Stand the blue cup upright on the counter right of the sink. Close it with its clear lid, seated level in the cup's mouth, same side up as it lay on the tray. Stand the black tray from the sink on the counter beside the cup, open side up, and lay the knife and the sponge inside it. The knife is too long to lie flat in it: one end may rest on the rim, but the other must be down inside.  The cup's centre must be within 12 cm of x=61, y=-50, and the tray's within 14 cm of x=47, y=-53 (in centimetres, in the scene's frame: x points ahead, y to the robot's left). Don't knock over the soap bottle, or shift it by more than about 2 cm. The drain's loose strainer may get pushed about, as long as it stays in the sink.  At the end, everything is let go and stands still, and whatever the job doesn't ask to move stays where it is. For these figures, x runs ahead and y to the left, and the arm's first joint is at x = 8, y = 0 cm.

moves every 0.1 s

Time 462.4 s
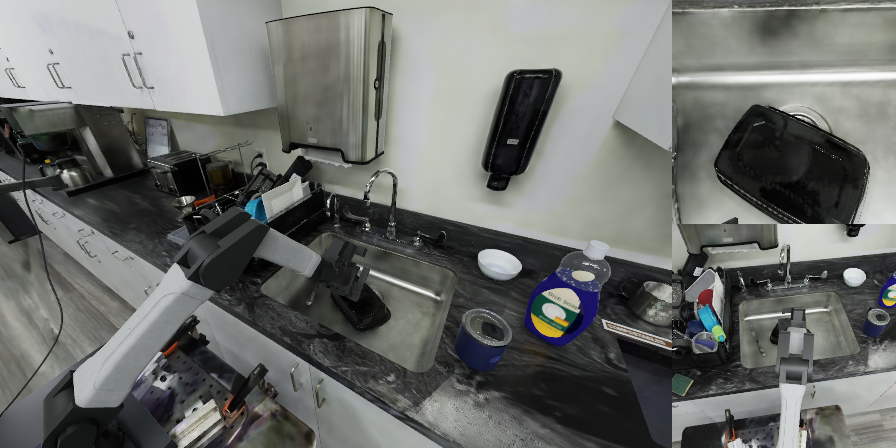C531 R506653396535572559585502447074

R516488517506502495500
R517488517506502495500
R516490517506502495500
R516489517506502495500
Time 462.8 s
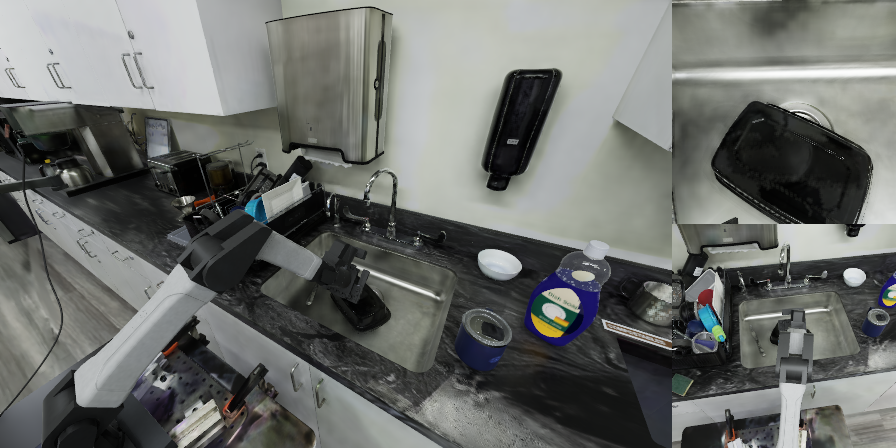C531 R506655396535573559585503447074

R516486517507502494500
R517482517507502494500
R516481517507503495500
R515482516506503495500
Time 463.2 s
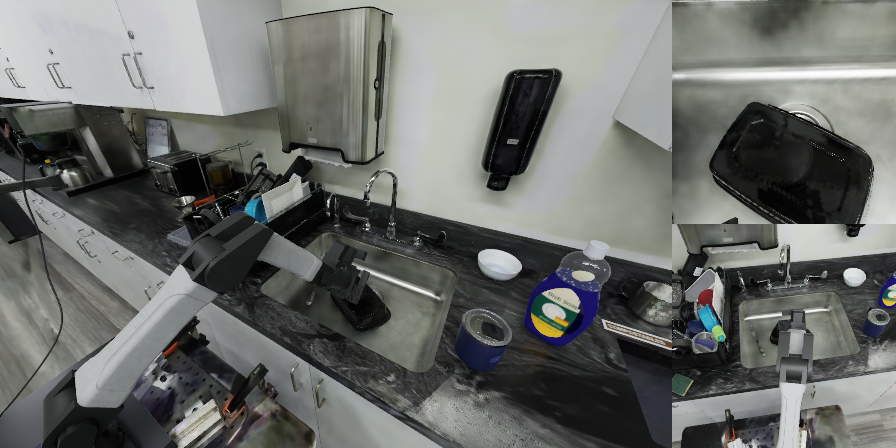C531 R507655397536572560584502446074

R515482516506502495500
R513484513505502496500
R509489508503501497500
R504496503
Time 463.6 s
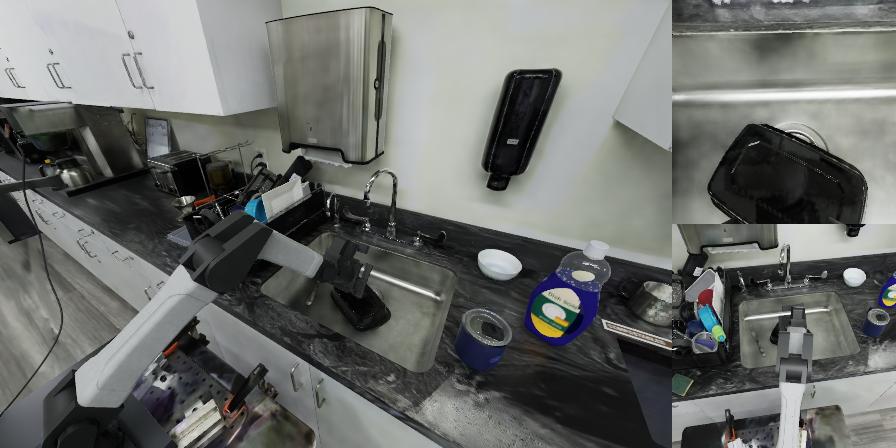C531 R510651400540568562584501445074

hold
hold
hold
R504507506
R508514511501500499500
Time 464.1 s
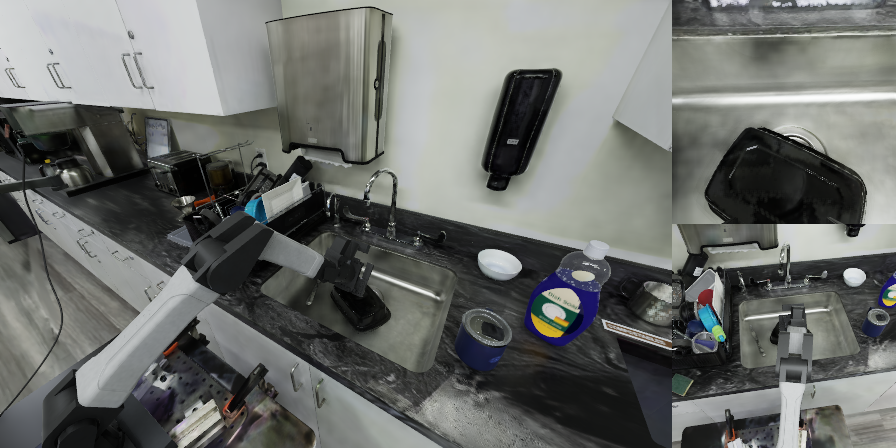C531 R512652402541566563584501445074

R510520513
R509523512500501500500
R510523511
R510521511500501500500
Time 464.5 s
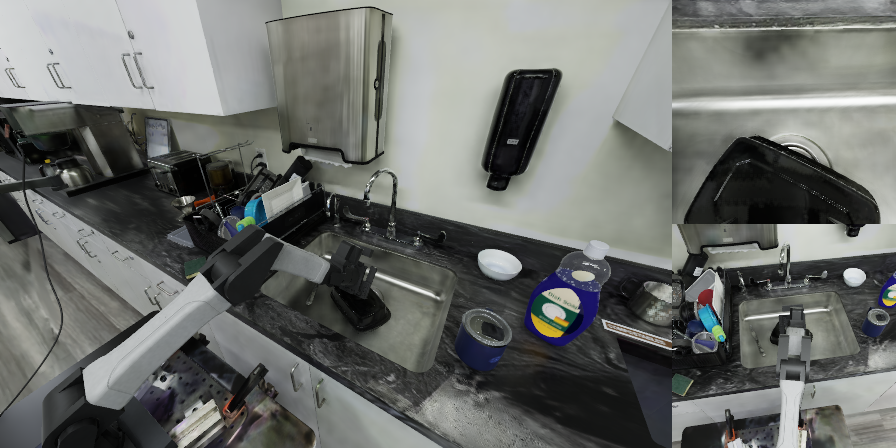C531 R515660407542565563583500445074

R505521505
R499523499498500502500
R494524495497500503500
R493524494497500503500
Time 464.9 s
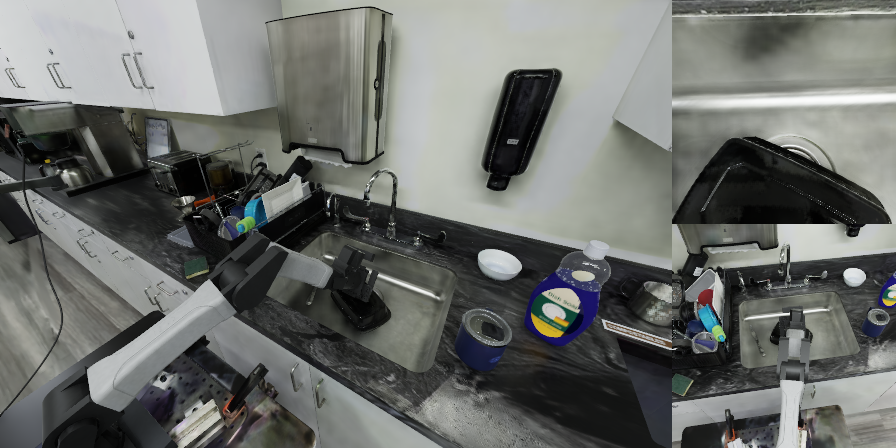C531 R517664408542565563583500444074

R487527485496502504500
R483530479495504505500
R476529469494508506500
R471527460492511507500
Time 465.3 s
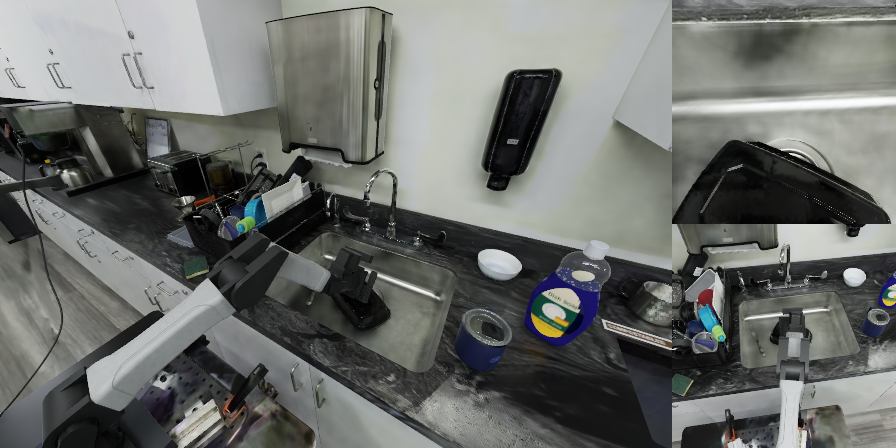C531 R516664407546561564581499442074

R468526454491514508500
R470525453492515509500
R470523452492516508500
R471520451493516508500
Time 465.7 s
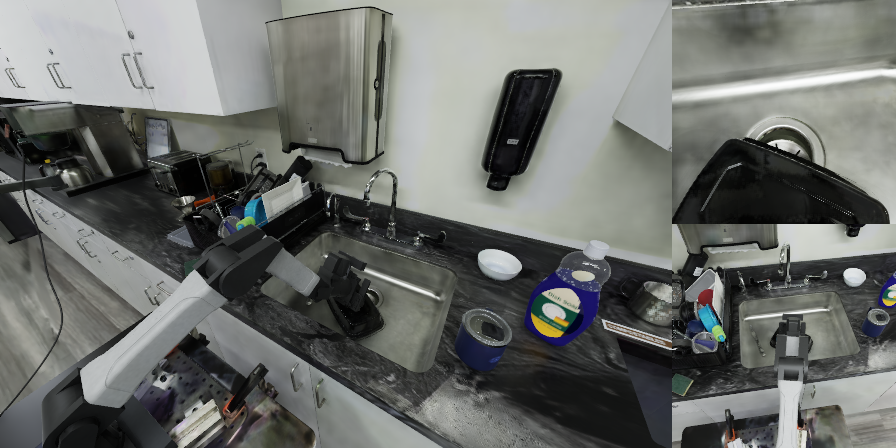C531 R511664400553562558573500432074

R480503464496513505500
R491484478498508503500
R499467491501505500500
R506451501504503497500
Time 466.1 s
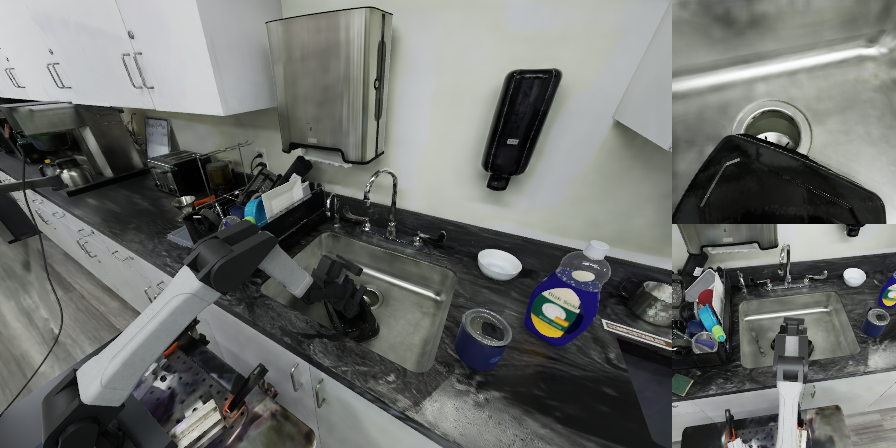C531 R508663394556564552568500427074

R497441508505498496486
R485435513504494496486
R468451510500491499475
R456471508497488502481
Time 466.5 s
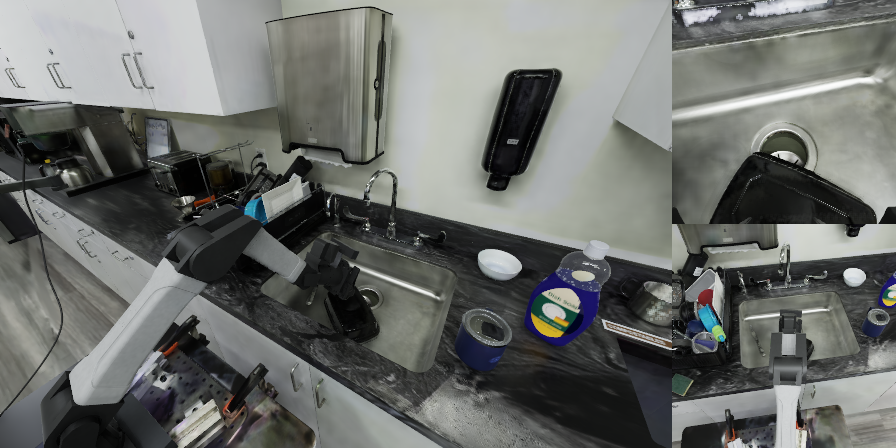C531 R504649399556561556570500429039

R450488502494487504489
R463494496495490504508
R465492496495489503476
R464487498496488503478
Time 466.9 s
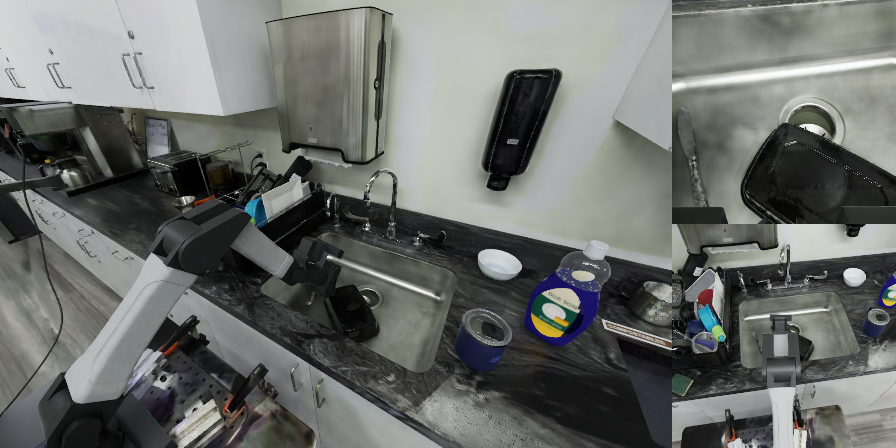C531 R492653398547569555576499435016

R460483501496487503493
R465482503498488502507
R476489504500491501493
R487497502500493501495
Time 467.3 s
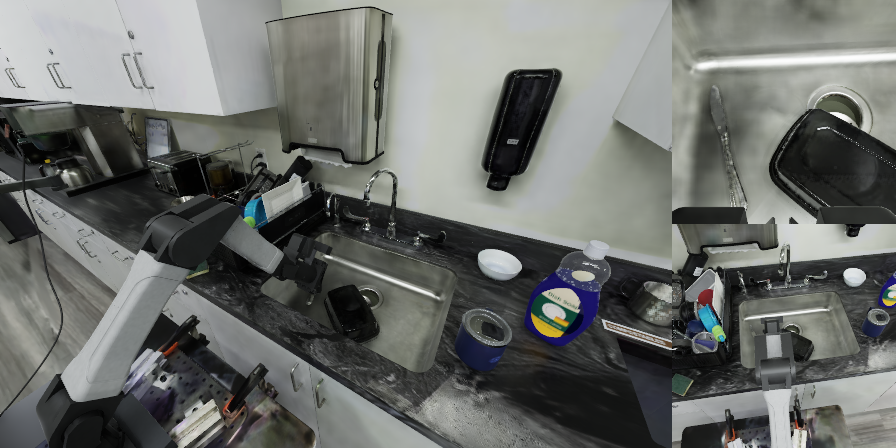C531 R482653400540572556581500442010

R492502500499495501500
R492505500499495501500
R492508500499495501500
R492508500499495501500
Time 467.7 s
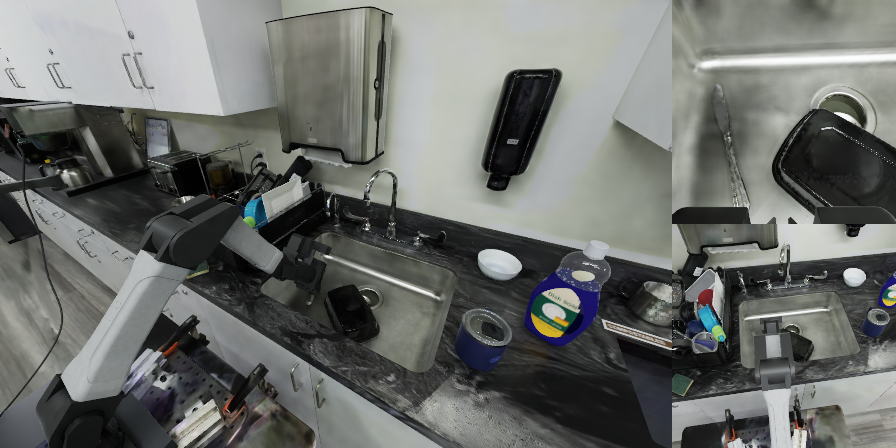C531 R482654401540572557582500443010

R493509499499496501500
R495509500500496501500
R496509500500496501500
R495511499499496501500
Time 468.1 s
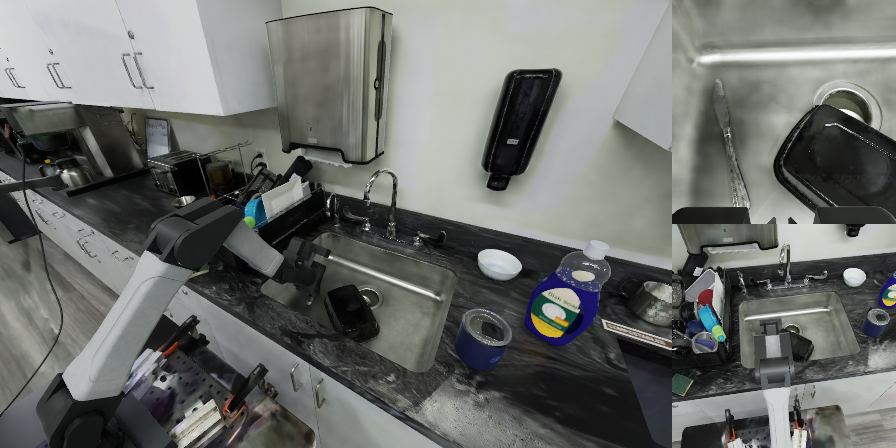C531 R481657400539572557582500443010

R496508499499496501500
R497504501500497500500
R498500502500497500500
R498498502501497500500
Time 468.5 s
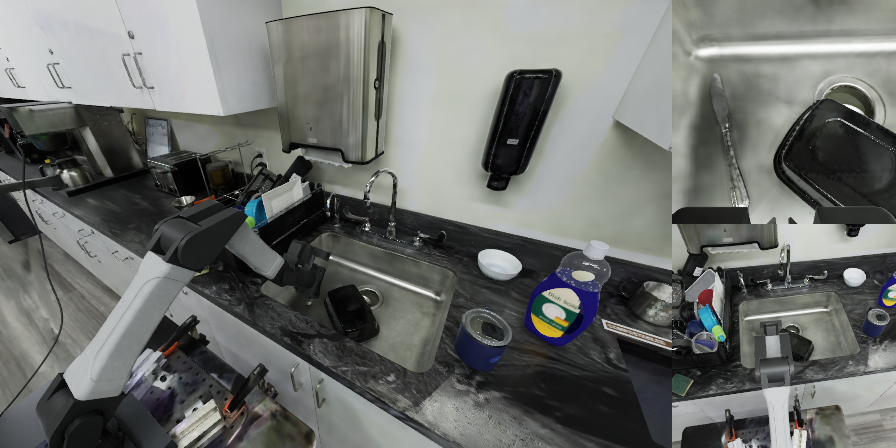C531 R481659400539573557583500444010

R498498502500497500500
R497499501500497500500
R497499501500497500500
R498499501
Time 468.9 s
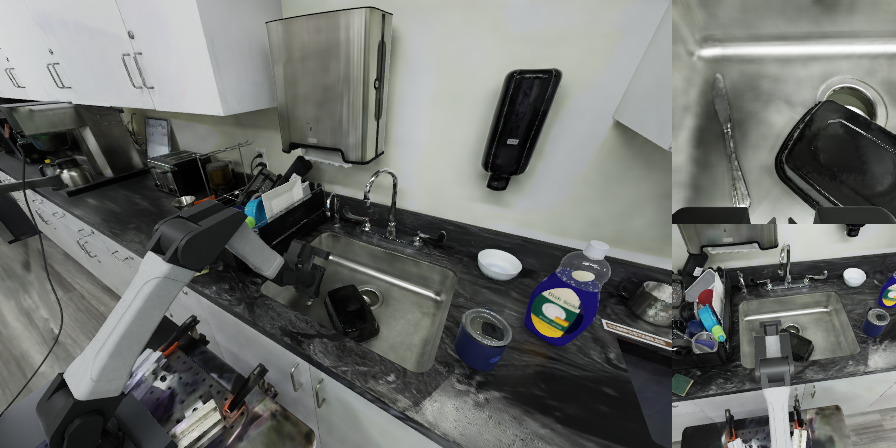C531 R480658400538573557583500445010

R498499500
hold
hold
hold
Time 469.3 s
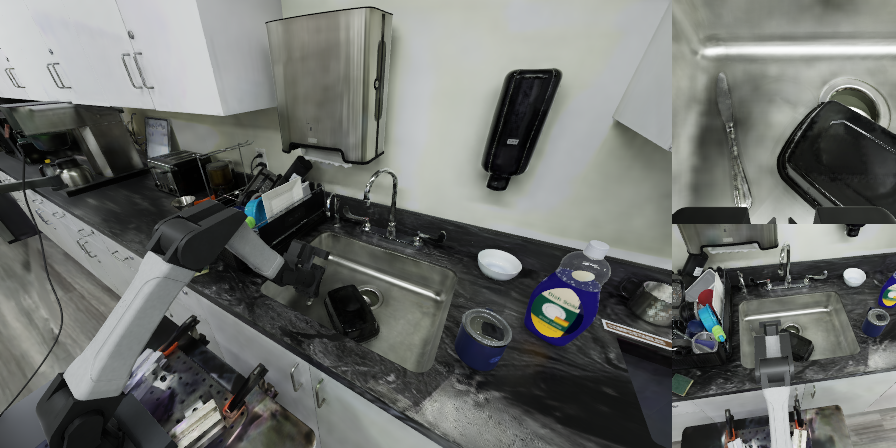C531 R480658401537573558584500446010

R499509500
R499518501
R499528501
R498535499499499501500
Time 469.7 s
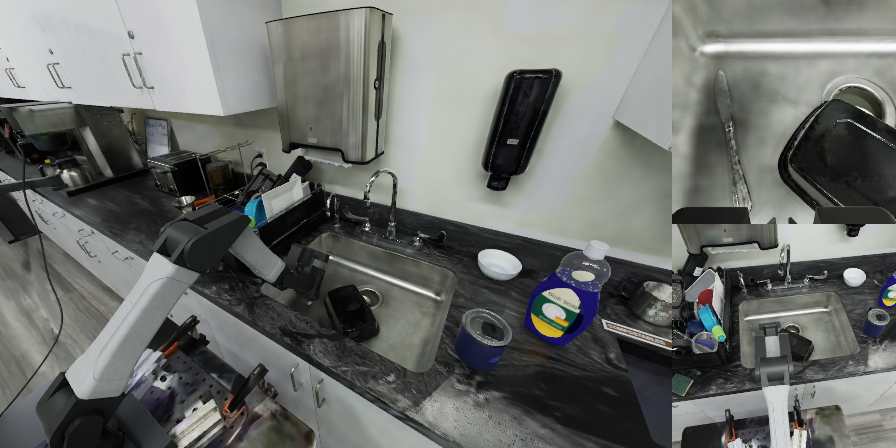C531 R480663401537572558584500446010

R503532500
R509526503499501500500
R519514505501503499500
R527505505501504499500
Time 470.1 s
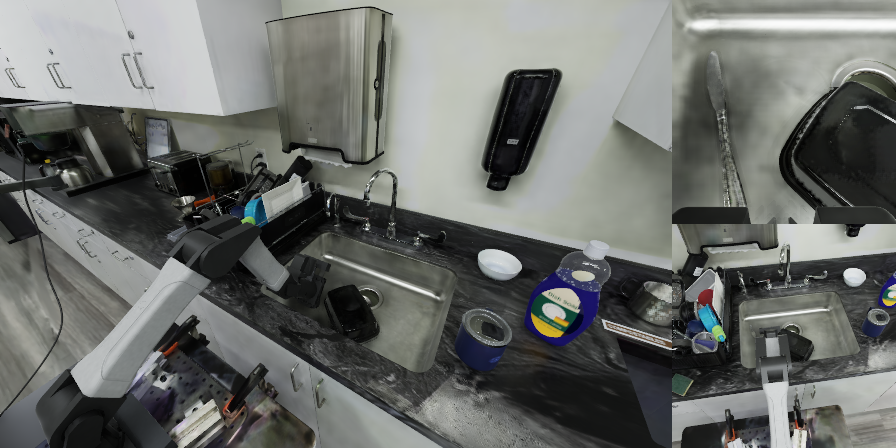C531 R481671403536573558585500447010

R529501506501505499500
R532501506500505499500
R531503506500505500500
R528505507499504500500
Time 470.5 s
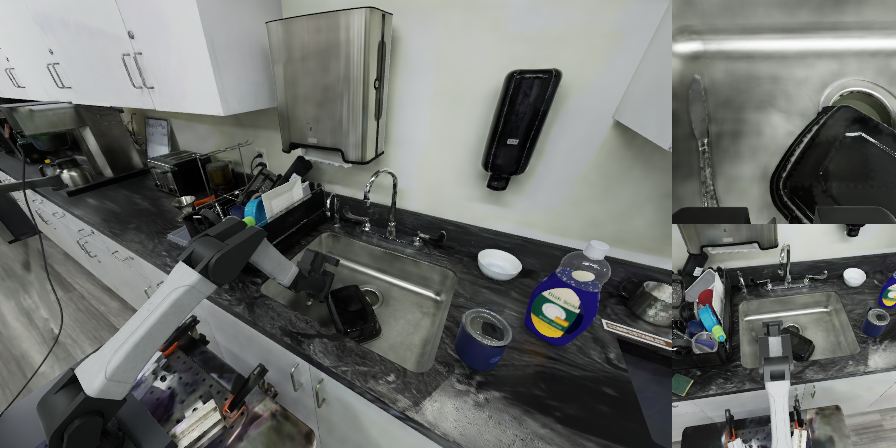C531 R488670407538572558583500445010

R527505508499504500500
R528505509500504500500
R529504508500504500500
R531505506500504500500
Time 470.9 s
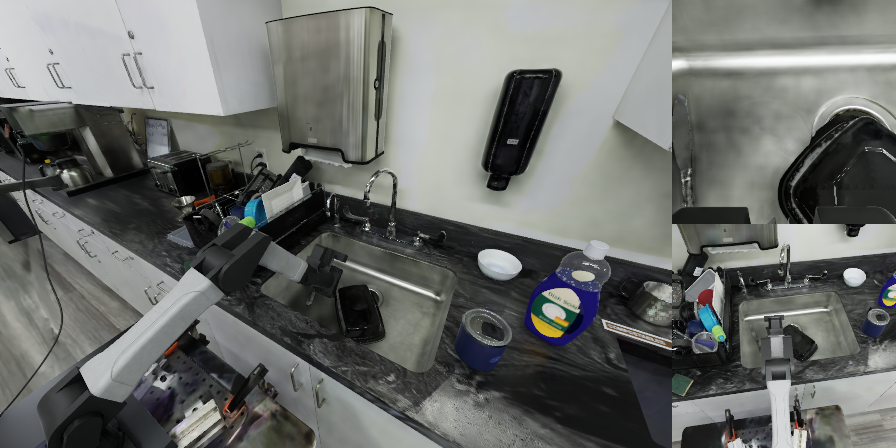C531 R495671413539573557583500444010

R531505504500504500500
R531505504500504500500
R531506503500504500500
R531506503501504499500
